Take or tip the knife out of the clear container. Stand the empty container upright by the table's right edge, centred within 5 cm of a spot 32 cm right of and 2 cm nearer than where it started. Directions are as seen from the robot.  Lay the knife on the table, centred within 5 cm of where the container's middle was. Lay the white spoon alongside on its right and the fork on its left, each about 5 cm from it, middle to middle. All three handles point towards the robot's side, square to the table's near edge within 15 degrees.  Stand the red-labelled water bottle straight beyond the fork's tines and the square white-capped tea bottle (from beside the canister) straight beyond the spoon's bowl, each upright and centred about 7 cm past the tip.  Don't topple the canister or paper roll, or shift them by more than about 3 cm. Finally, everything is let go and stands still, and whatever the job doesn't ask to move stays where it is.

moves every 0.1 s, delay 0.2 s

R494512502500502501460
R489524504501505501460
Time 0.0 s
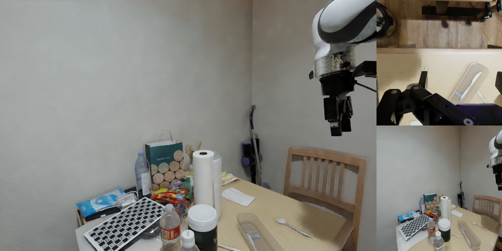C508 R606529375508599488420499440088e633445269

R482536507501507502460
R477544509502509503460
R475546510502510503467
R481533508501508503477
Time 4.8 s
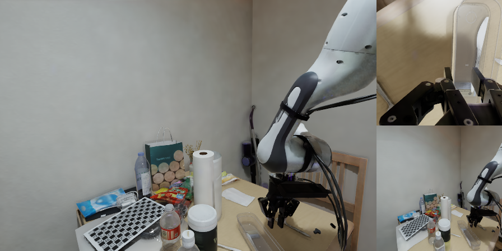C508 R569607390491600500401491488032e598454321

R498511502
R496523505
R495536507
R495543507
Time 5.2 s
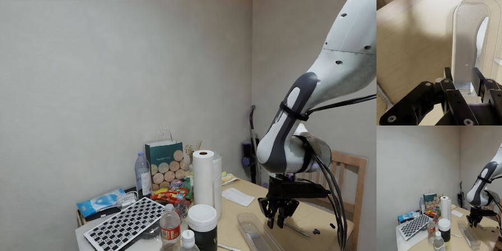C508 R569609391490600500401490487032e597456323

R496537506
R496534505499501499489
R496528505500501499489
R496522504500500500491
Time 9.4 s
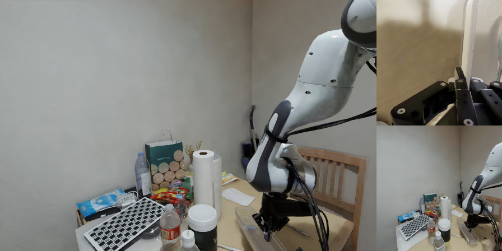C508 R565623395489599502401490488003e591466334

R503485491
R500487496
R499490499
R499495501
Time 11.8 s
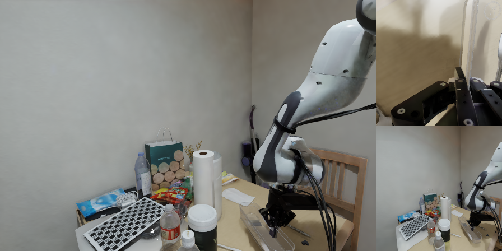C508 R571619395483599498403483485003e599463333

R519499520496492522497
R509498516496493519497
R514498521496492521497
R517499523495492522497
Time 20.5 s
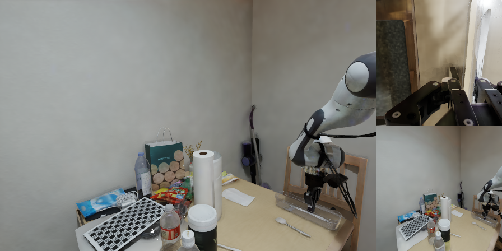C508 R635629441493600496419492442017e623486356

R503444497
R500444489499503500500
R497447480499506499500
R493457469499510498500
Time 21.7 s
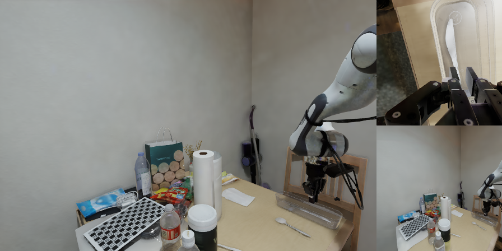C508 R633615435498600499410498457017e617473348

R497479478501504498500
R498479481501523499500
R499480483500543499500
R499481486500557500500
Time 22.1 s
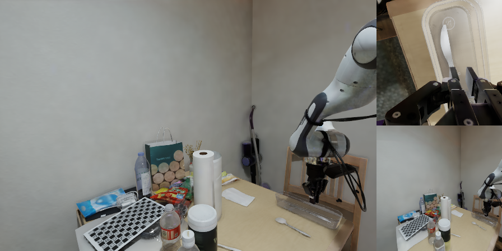C508 R632614432500600500407500464017e615471346

R497482488501564501500
R496484488501567502500
R496485488500568502500
R497487488500569502500
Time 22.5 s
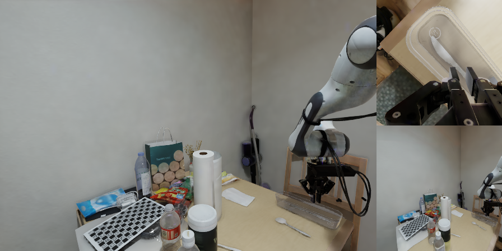C508 R633612431503600501404502528017e610470345

R497489488499569503500
R496491488499570503500
R496493488498570504500
R495494487498569504500
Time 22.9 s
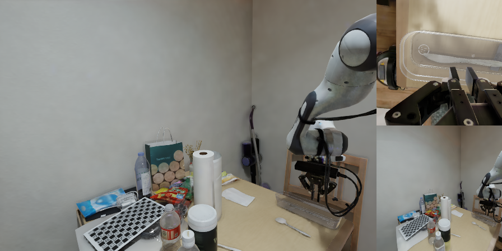C508 R633610431504600502439500579017e605470344

R495494488498569504500
R495494488498569504500
R494494489498570505500
R494495490498570505500
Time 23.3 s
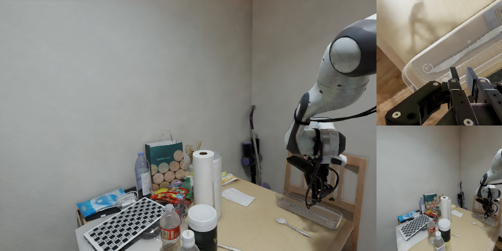C508 R634610431504600502506498600017e599472343

R494495490498570505500
R494495491498549505500
R493496492497528505500
R493496493497513505500
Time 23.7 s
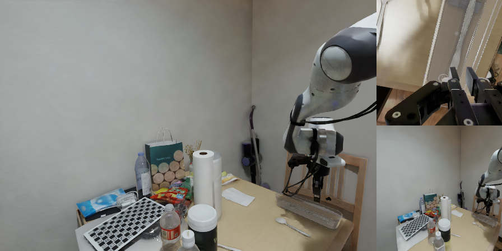C508 R634610430504600502574496567017e594474343

R494496493497507505500
R494495493497504505500
R493495492497502505500
R493495493498501505500
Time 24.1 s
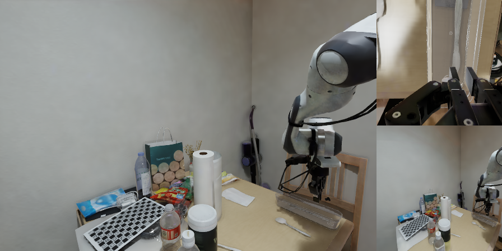C508 R634610429505600501580496560017e592474343

R494495495499500504500
R495495496
R496495497
R498496498
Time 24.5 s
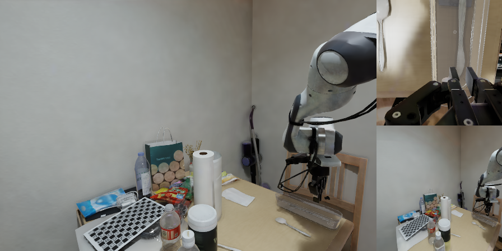C508 R633610428501600499581499558017e592474343

R499498497
R501500497
R501501496
R502502497
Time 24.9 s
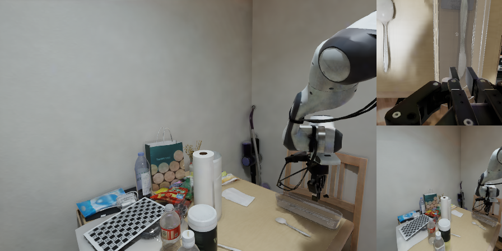C508 R632608429500600499581500558017e593473342

R501501499
hold
hold
hold
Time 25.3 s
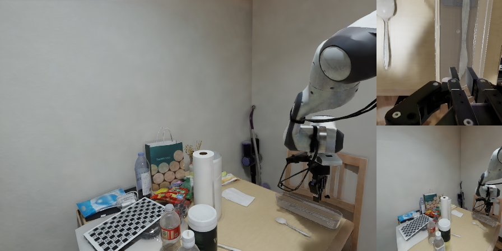C508 R632609427500600499581501559017e593473342

hold
hold
hold
hold
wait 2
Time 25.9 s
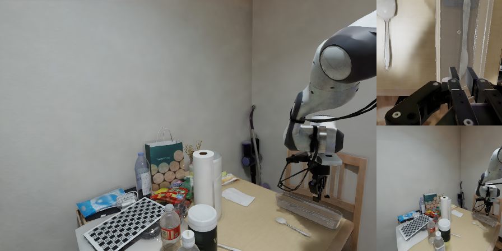C508 R632609427500600499581501559017e593473342

R505501513499500501514
R508501524497500503514
R512502534496500504512
R515504539494499505500
R514512534494499504500
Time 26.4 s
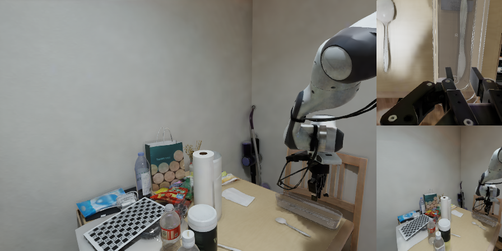C508 R632608430497600499581503558031e595473343

R511520528493498502500
R506528518494498500500
R501533510495498499500
R498536505496498498500
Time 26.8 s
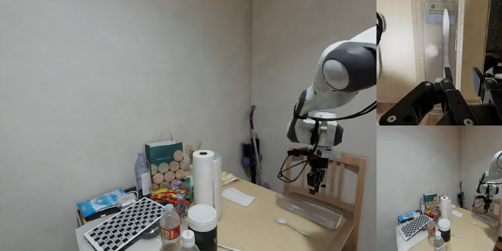C508 R637608440491600497581509558032e600479349

R497536502496499499500
R498536503497499499500
R499536504
R501530505
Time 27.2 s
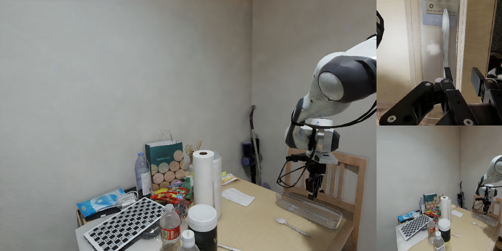C508 R635615439491599494580511559032e601484352

R502528505
R502526505
R502521506
R502519505
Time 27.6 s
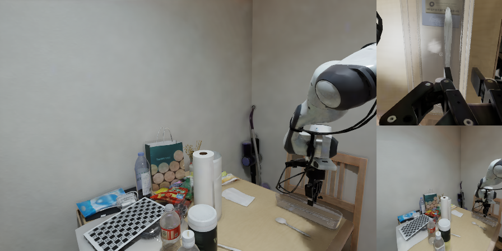C508 R635621439491599493580511559032e601487354

R502517505
R502517505500500499479
R502517505500500499479
R502517505500499498482
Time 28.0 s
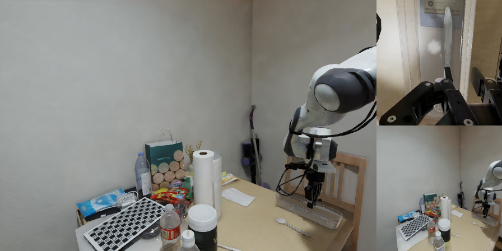C508 R635623439491599493580511559031e601489355

R502517505499499498492
R502517505
R502517505
R502517504
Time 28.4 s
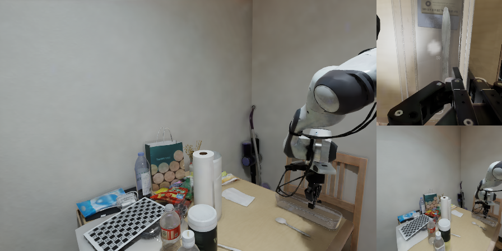C508 R635625439491599494580511559010e601490356

R502517504
R502517504
R502516504
R502515504
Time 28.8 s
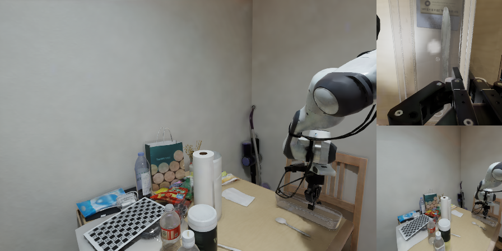C508 R635626439491599493580511559010e601491356

R502514504
R502513504
R502511504
R502508503
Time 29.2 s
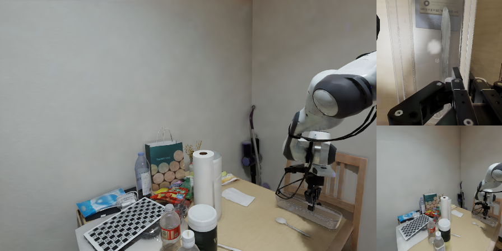C508 R635628439491599493580511559010e601492357

R502504502
R501503500
R501503498
R501503498
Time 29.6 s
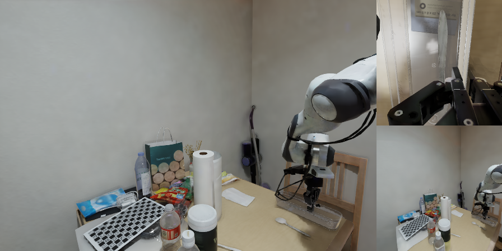C508 R635629441492599493580510559011e601494357

R501503498
R501503498
R501503498
R501503498
R501503498
R501503498
R502502498
R502501498
R502501498500500500517
R502501498500500500517
R502501498500500500514
R500501497
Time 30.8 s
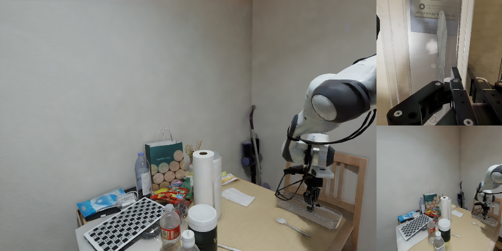C508 R635629441492599493580510559018e601494358

R499500497
R500500497
R500500497
R500500497
R500500497
R500500497
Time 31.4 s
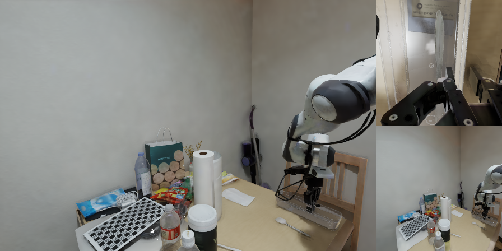C508 R636630441492599494580510559027e601495358

R500500497
R501491498499500500491
R503481499499500500491
R504469500499501500493
R503457500
R500447499
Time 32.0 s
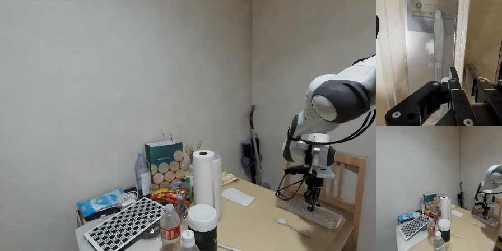C508 R636629441493600494580510559017e601494357

R498440497499500500500
R493447485500500499500
R490458474501501498500
R487468467501501497500
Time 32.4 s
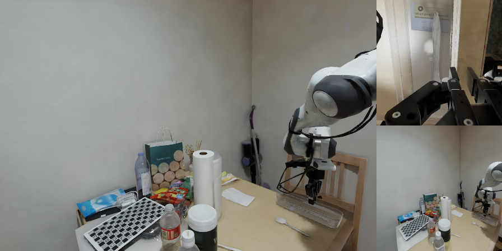C508 R638620443494600495580508560018e600490356

R490477472501501497500
R492480475501501497500
R494482479501501497500
R496481482502502497500
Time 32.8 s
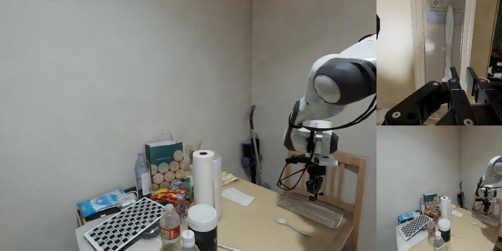C508 R635614437495600496580506560018e596483350

R496481484502502497500
R495481486502502497500
R495481486501502498500
R494481487501502498500
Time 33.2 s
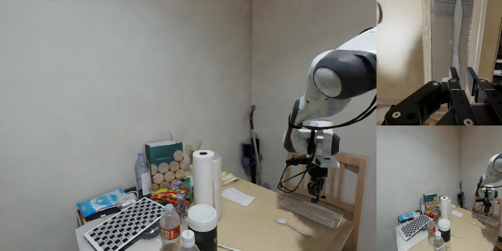C508 R634614433498600497580504560018e595480348

R495481487502502498500
R496482490
R496483493
R497483495
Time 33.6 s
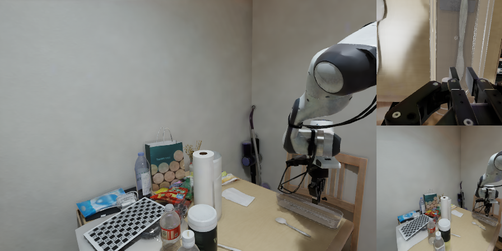C508 R634613431499600498580502560018e593478346

R498484497
R498484497
R498484498
R497485498
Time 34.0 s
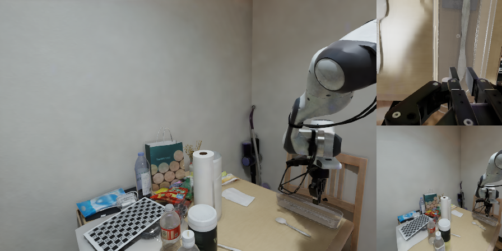C508 R633613430500600498580501560018e593477345

R497489498
R498494498
hold
R501502500
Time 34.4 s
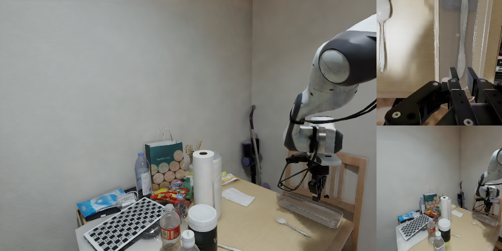C508 R633609429500600499581500559018e594474343

R501503501
R501503502
R501503502
R501503502
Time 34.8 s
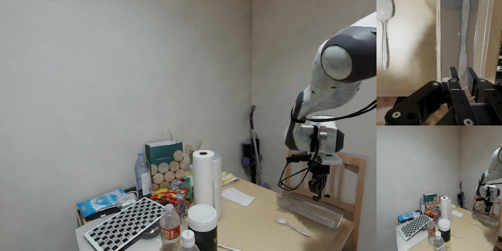C508 R632608429500600499581501559018e594473342

R501503502
R501503502
R501503502
R501503502
R501502503
R500501503
R500500503
R499499503
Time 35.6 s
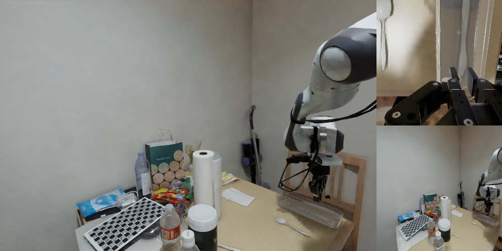C508 R633609428500600499581500559018e594473343

R499499502
hold
hold
hold
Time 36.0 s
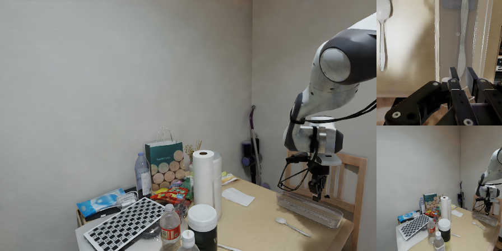C508 R633609429501600499581500559018e594474343

hold
R497507510501500498500
R494514520503500496500
R493526526504499494500
R492535526504499494500
R495532520503500495500
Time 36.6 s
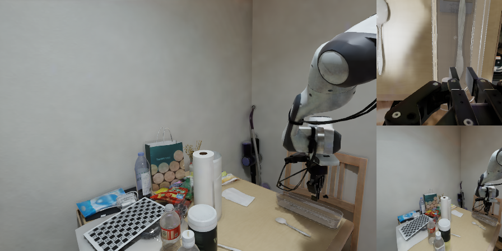C508 R632611433503600501580497559018e592477344

R499532514503500497500
R502528510
R502522508
R502519507
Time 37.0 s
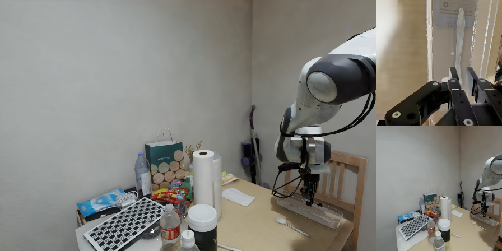C508 R631619436508600502580492560018e590483348

R501516507
R500512507502500503500
R499510506
R499508506
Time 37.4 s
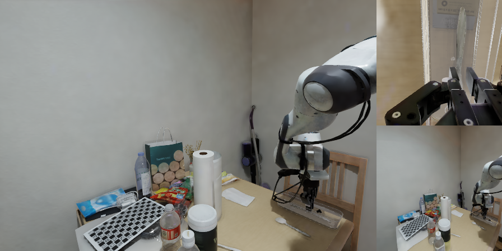C508 R631625437509600502580491559018e589488350

R499507505
R499507505
R499507504
R499507504
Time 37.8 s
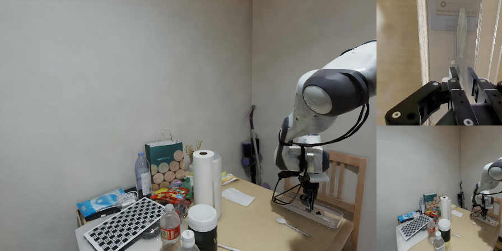C508 R632627437509600502581492558018e590489352

R499507504
R499507504
R499505504
R499504504
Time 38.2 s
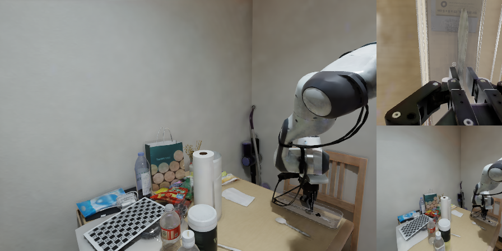C508 R632629437509600502581491558018e590490352

R500504504
R500504504
R500504502
R500504501
R499504499
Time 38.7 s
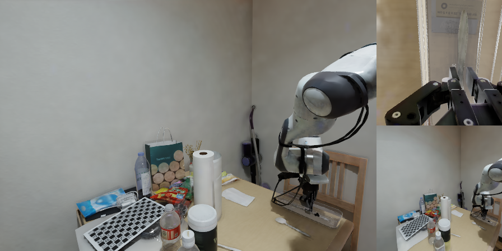C508 R632629438508600504581491559018e591490353

R499504498
R499504497
R499504497
R499504497
R499504497
R499504497
R499505497
R499506497
R499506497
R499506497
R499506497
R499506497
R499506497499500500482
R499506497499500500482
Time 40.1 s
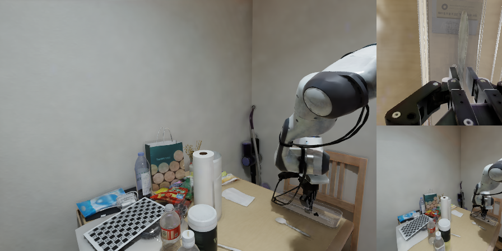C508 R632629439507600505580492559018e591491353

R499506497499500500484
R500504497499500500490
R500503497499500500490
R500503497499500500490
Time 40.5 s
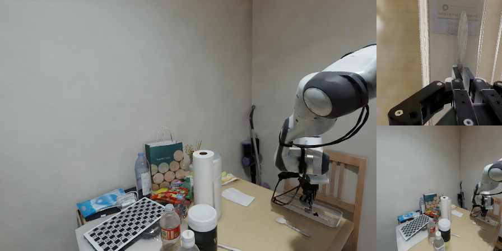C508 R631629439507600505580492559010e591490353

R499496496
R499489496
R498479495
R498469495
R497459494498500501490
R495452491496500503490
R494450486493500505490
R494450482491500507490
R495462481492501506490
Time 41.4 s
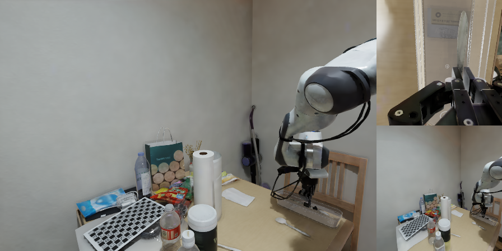C508 R631622442506600506580492560010e591487351

R496473482494501504490
R498483483495501502490
R499490482495501501490
R500491482495501500490
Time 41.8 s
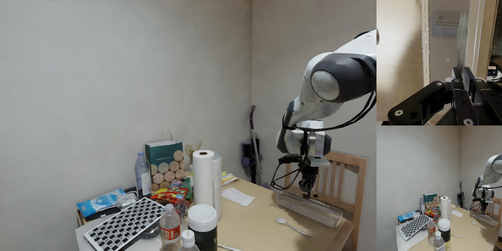C508 R630613441501600503580498560010e593482349

R500491483496501500490
R499490487497501500490
R498490491
R497493494
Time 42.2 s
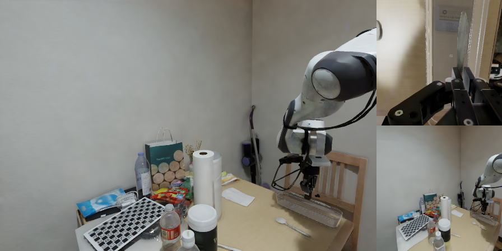C508 R631613439500600500580500560010e594481348

R498496497
hold
R501502501
R502503502
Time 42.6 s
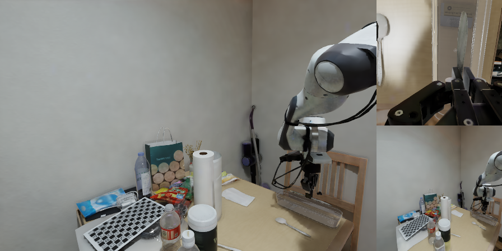C508 R630610437500600499580501560010e594478347

R502503503
R502502503
R502502503
R502502503
R502502503
R501502503
R501503503
R501502503500480500490
R501502503501460500490
R500501504501443501490
R499500505501435502490
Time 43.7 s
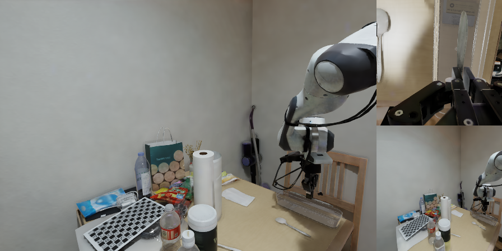C508 R630611436501600498575501566010e594478347

R498498504501432503490
R496494504501431504490
R495492504502430504490
R494491504502429504490
